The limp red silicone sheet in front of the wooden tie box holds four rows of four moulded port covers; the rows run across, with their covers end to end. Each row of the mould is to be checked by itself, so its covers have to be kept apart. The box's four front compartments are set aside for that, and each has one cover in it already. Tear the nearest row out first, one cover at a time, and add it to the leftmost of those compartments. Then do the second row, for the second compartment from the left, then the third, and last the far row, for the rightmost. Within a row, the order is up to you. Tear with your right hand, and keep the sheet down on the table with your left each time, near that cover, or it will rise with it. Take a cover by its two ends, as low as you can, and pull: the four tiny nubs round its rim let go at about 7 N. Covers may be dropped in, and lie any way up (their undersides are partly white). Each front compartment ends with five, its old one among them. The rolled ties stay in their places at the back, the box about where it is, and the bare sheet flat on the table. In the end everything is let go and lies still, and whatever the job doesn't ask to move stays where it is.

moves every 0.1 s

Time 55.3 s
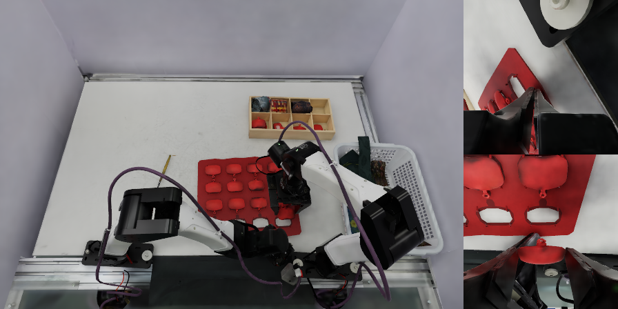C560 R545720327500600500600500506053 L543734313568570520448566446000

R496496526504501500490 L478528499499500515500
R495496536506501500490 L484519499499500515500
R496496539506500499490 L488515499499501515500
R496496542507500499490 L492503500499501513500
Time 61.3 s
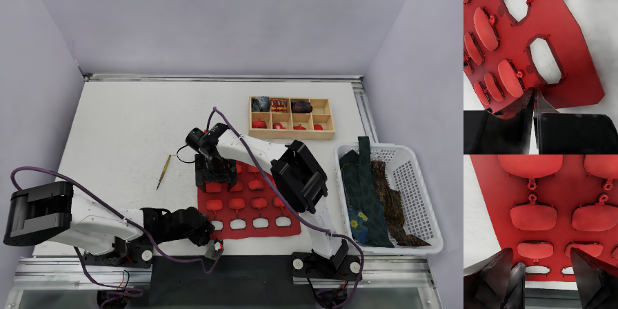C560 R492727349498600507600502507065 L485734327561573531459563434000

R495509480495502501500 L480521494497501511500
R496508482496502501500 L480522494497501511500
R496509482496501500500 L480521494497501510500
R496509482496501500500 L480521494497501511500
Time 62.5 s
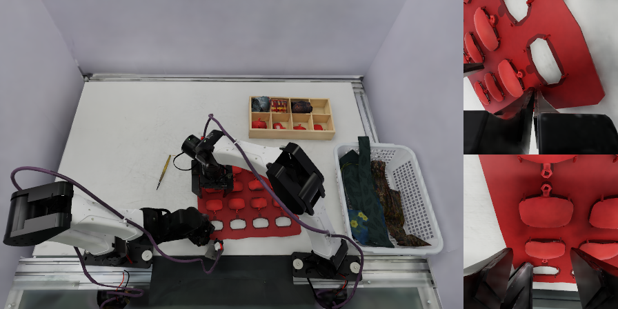C560 R489731345496600505600503506065 L485734327562572531459563434000

R502507487496501499500 L480521494497501511500
R501506489496501499500 L480521494497501511500
R500503493 L480521494497501511500
R499501497 L480521494497501511500
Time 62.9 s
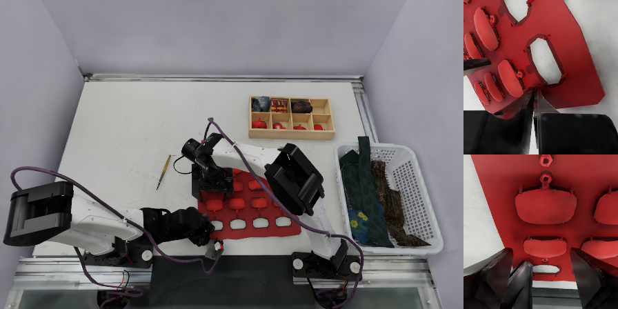C560 R489732342497600502600503505065 L485734327562572531459563434000

L480521494497501511500
L480521494497501511500
L480521494497501511500
R503505497499499498500 L480521494497501511500
R504510495498498497500 L480522494497501511500
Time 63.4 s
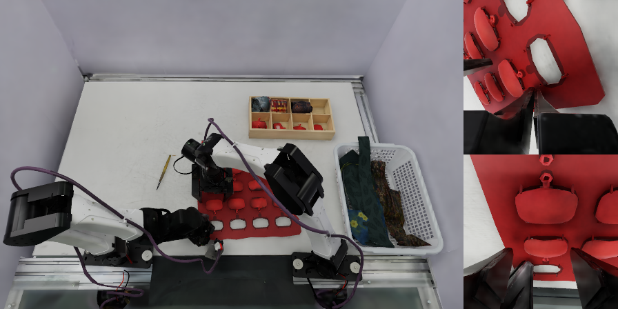C560 R489733342497600501600503505065 L485734327562572531459563434000

R506516495497498495500 L480522494497501511500
R507520494497498494500 L480521494497501511500
R508521495496499494500 L481521494497501511500
R508522495496499494500 L481521494497501511500
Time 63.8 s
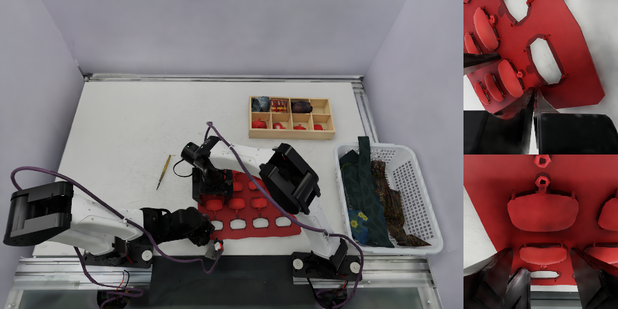C560 R490736341500600499600500505065 L485734327562572531459563434000

R508522495496499494495 L480521494497501511500
R508521495496499494495 L481520494497501510500
R508521495497499494487 L481520494497501510500
R508521496497499494490 L480521494497501511500
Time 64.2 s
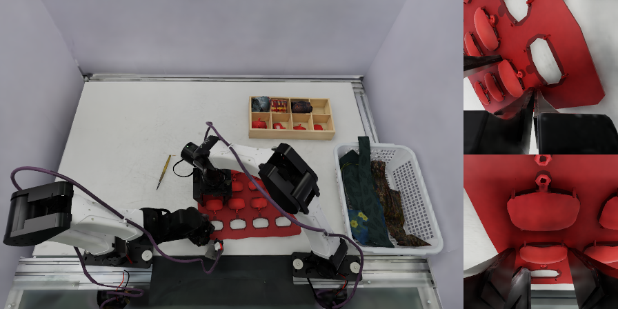C560 R490736340501600498600499505056 L485734327562572531459563434000

R508518497498499495483 L480521494497501511500
R505515498499499496487 L480521494497501511500
R503510499500499498488 L480521494497501511500
R502505500501499499489 L480521494497501511500
R501501500501499500489 L480521494497501511500
R500497501502499501490 L480521494497501511500
R500489501 L480522494497501511500
R500481501 L480522494497501511500
R500468501 L480522494497501511500
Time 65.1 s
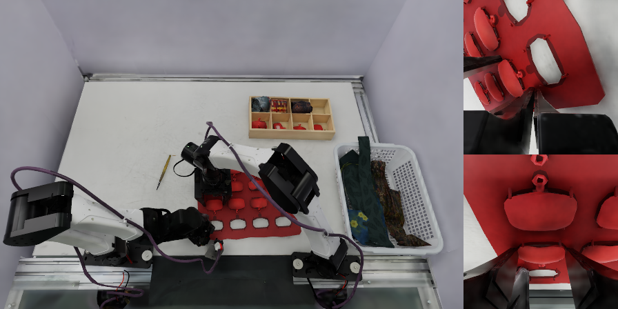C560 R490736340501600498600499506053 L485734327562572531459563434000

R499455502 L480521494497501511500
R499447502 L480521494497501511500
R498442501 L480521493497501511500
R498450500502499503490 L479523492496501511500
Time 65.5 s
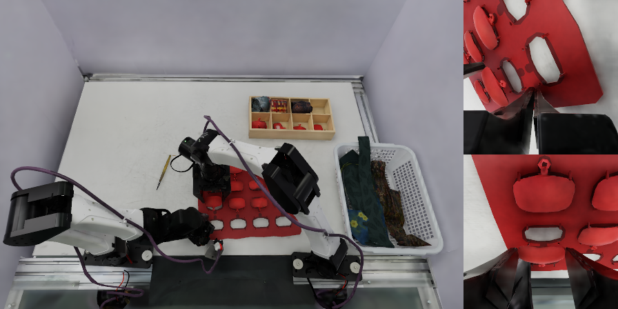C560 R490728341502600498600498506053 L485734327561572532459563434000

R501463499 L481520493496501510500
R502475498 L482520493496501510500
R502481499 L482519493496501509500
R499481501 L483519493496501509500
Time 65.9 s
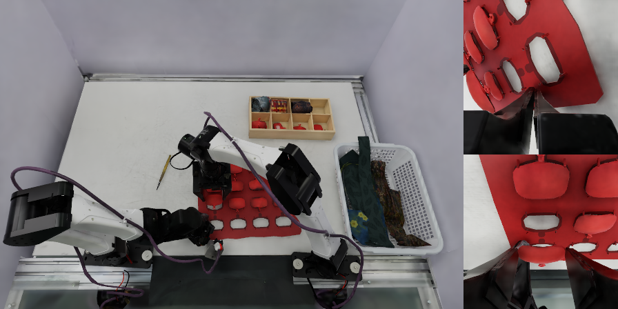C560 R490725340503600498600497506053 L485734327561572532459563434000

R498481502502499503490 L483518493496501509500
R498482502502499503490 L483519493496501509500
R498485502502499503490 L482519493496501509500
R499492501 L483518493496501509500
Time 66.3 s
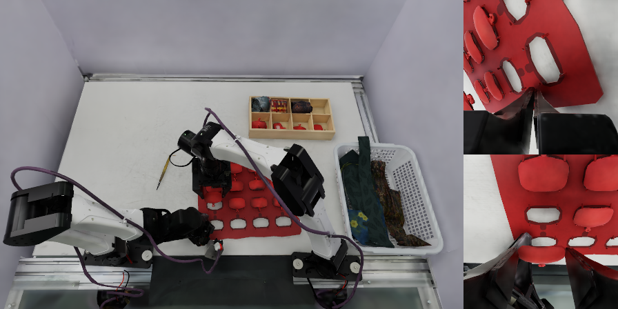C560 R490720341500600499600500506053 L485734327561572532459563434000

L482519493496501509500
R500503501 L482519493496501509500
R500504500 L483518493496501509500
R500504501 L483519493496501509500
R500504501 L482519493496501509500
R500504501 L483518493496501509500
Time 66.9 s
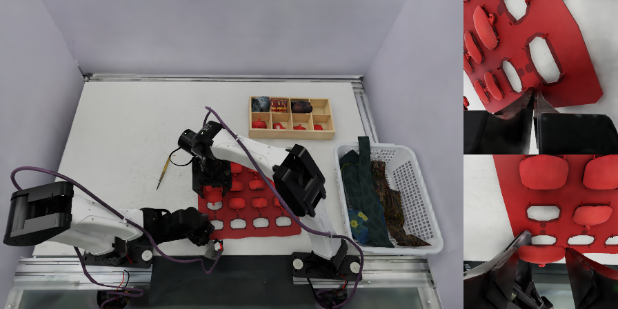C560 R490719341500600500600500506053 L485734327561572532459563434000

R500504500 L483518493496501509500
R500504500 L482519493496501509500
R500504500 L483518493496501509500
R500504501 L483518493496501509500
R500504501 L483519493496501509500
R500503500 L483518493496501509500
R500503500 L483518493496501509500
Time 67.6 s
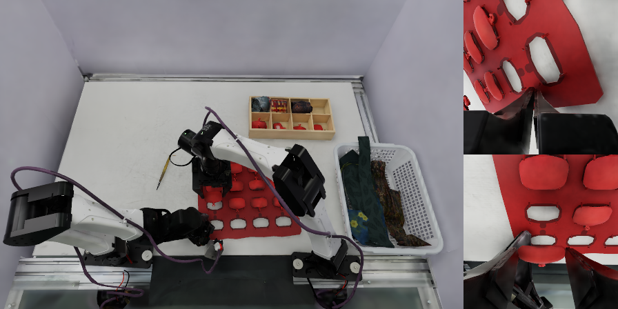C560 R490719341500600500600500507053 L485734327561572532459563434000

R500502500 L483518493496501509500
L483518493496501509500
L483518493496501509500
L483518493496501509500
L483518493496501509500
L483518493496501509500
R504499505501501500490 L483518493496501509500
R507498509 L483518493496501509500
R516495521504501500490 L489509496496501509500
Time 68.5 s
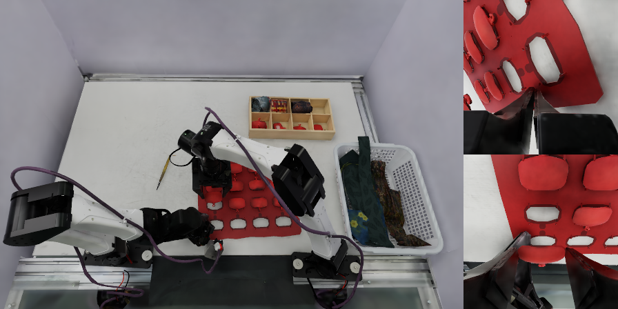C560 R490720341501600499600499507053 L485734327561572532459563434000

R524492530506501500490 L495499498496501509500
R527491533507502500490 L498495499496501509500
R531489535509501500490 L498489498496501509500
R531485535510500501490 L500480499498501505500
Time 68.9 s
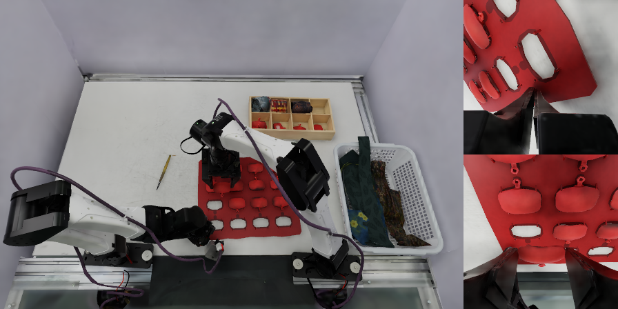C560 R497721349502600501600498504053 L484734326555578529454558433000

R531482536511499501490 L502471500
R532481540512500501490 L506472502
R533483541512500501490 L509478503500500497500
R533485539512499500490 L508486503
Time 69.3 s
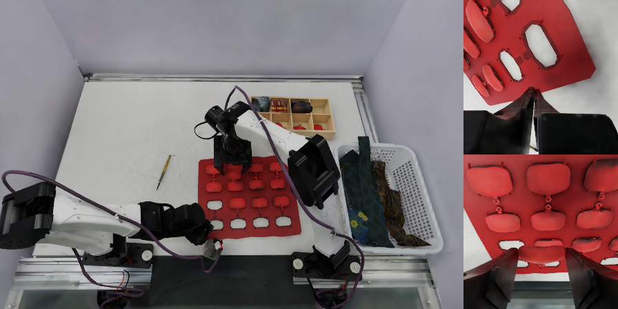C560 R506718361501600509600499502053 L482730326552581527450554432000

R533486539511499500490 L509488503501500497500
R533487539511499500490 L512486504501500495500
R532487539511499500490 L514485505502500494500
R532486541511499500490 L514486505502499494500
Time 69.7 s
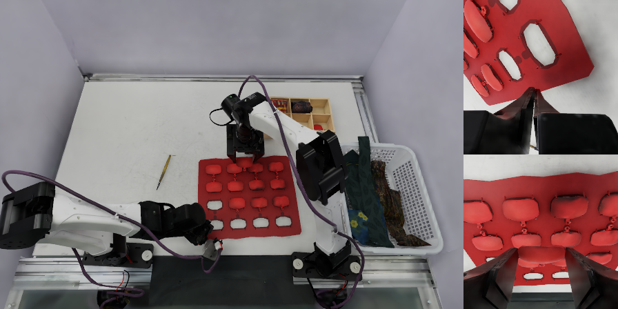C560 R516717371501599514600499501053 L482729325552581527450554432000

R532486542512499500490 L510489504501499496500
R530486542512499501490 L507493503501499497500
R529486545513499501490 L512496504501500498500
R528486547513499501490 L518499504
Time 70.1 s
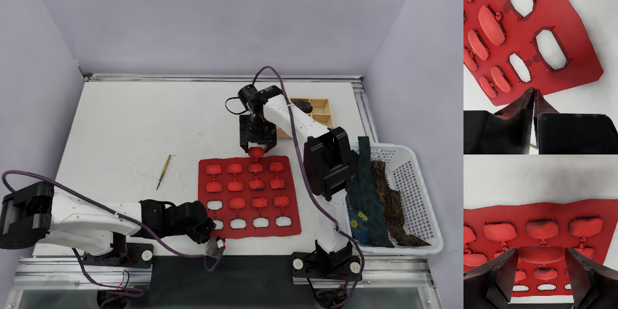C560 R526717381501598519600499500053 L485727326554580528452556432000

R527486548513499501490 L524500504501501499500
R527490549512500500490 L534501505501502499500
R528495548511500499490 L541500505501503499500
R527498546510500499490 L545500505502504499500
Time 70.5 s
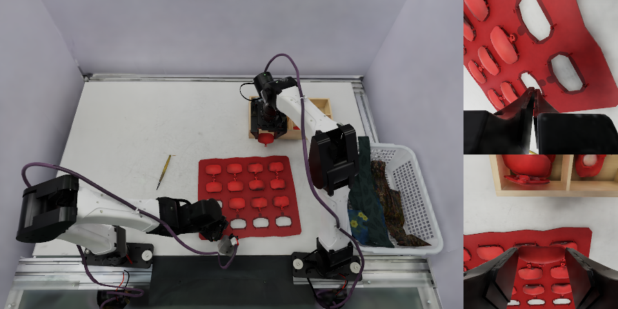C560 R534715393500596527600500499053 L494728328553580527451555433000

R527498547510499499490 L539503503502504498500
R527496549510499499490 L530507501501504499500
R525495549510499500490 L522510500501503499500
R525496549509500500490 L516513499501503500500
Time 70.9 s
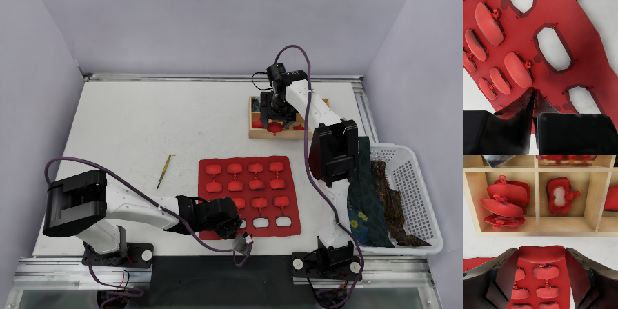C560 R543716405501595532600500498053 L503730330553580527450556433000

R524496547508500500490 L511515497501503499500
R519496540507499500490 L506513497
R514496528505499500490 L504512497
R511496518503499500490 L501514496
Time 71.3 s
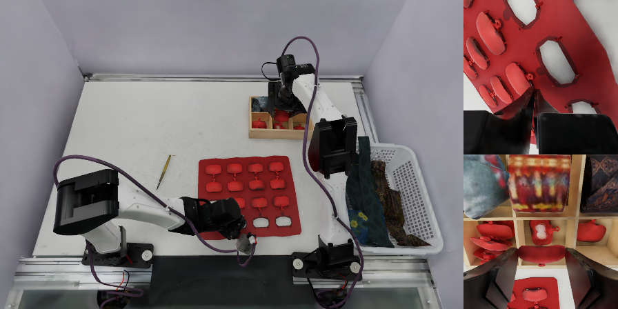C560 R549717417501593537600500497053 L506732330555579528452557434000

R506495511503499500514 L496518495
R504494508502499500513 L492520494500502502500
R502495504502499500512 L486520492500502503500
R502495504 L484519491500502503500
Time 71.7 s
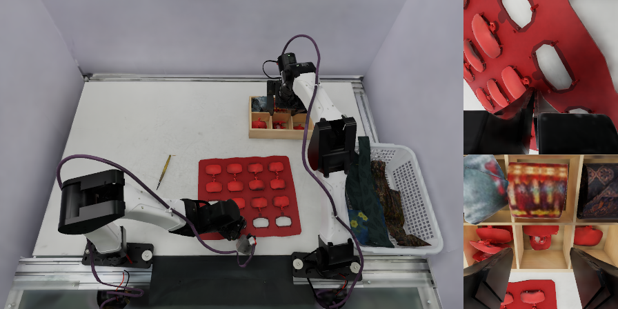C560 R550716418501593538600500498065 L506734330556578528452558434000

R502495504 L482518491500502503500
R502495504 L478520490499502504500
R501494502 L475522488499502505500
R500492500 L472524487499502507500
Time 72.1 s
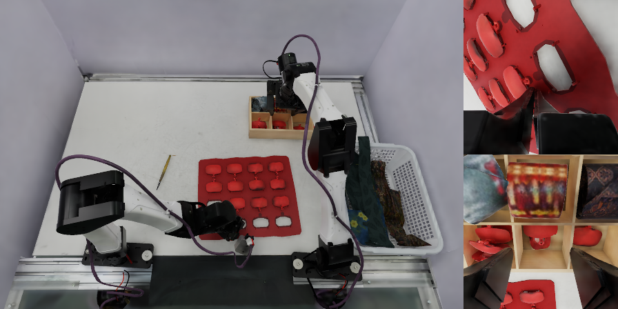C560 R550716418501593538600499499065 L506734330561574529455562435000

R495488489 L470526487498502509500
R490484479500500501500 L468527486498502510500
R485484467498500501500 L469527487497502511500
R479479463499500501500 L470527487497502512500
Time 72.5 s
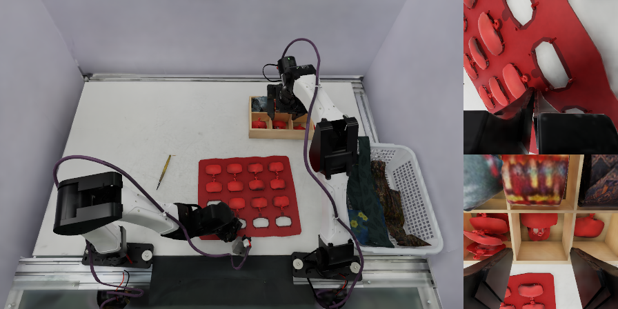C560 R549717413501594534600499499065 L505734330563572530457564436000

R474481457498499502500 L471527488497502512500
R474486455497500502500 L471527488497502512500
R476492455497501501500 L471527488497502512500
R477496456496502501500 L471527488497502513500
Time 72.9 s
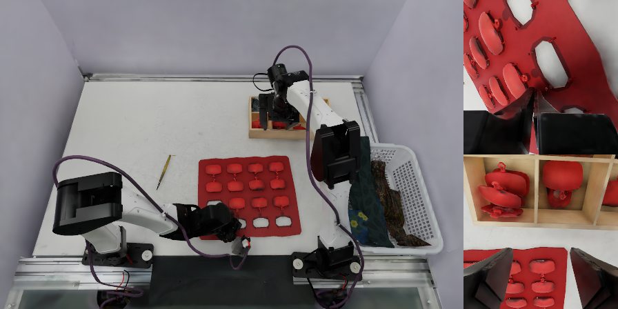C560 R542715400500596529600499503065 L505734330564571530457565437000

R476498457496502502500 L473526488497501513500
R475498459497501502500 L474526489496501513500
R476500459497502502500 L474526490496501513500
R475500460497502502500 L475526490495501512500
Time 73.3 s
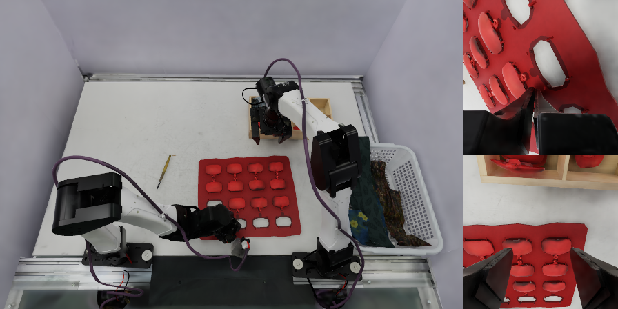C560 R536717388500597523600499504065 L505734329563571530457565437000

R474501460497502502500 L475526490495501512500
R474502460497502503500 L475526490495501512500
R474503459497502503500 L475526490495501513500
R475503459497502503500 L475526490495501513500
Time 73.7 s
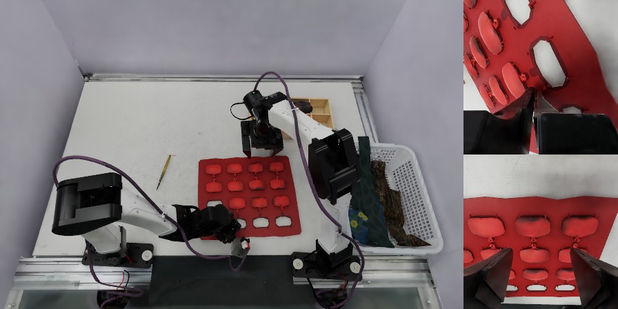C560 R527720375499599516600499506065 L505734329564571530457565437000

R475503460497502503500 L475526490495501513500
R475503459496502502500 L475526490495501513500
R475504459496503502500 L475526490495501513500
R475505458496503502500 L475526490495501513500
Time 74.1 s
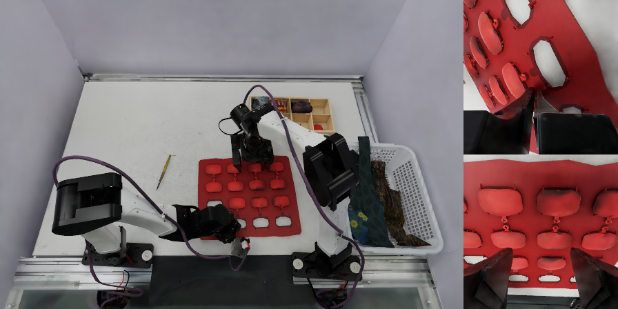C560 R519723364499599511600500508065 L505734329564571530457565437000

R477507457495503502500 L475526490495501513500
R479507460495503502500 L475525490495501513500
R484504471497503502500 L475525490495501513500
R487505476498503502500 L475526490495501513500
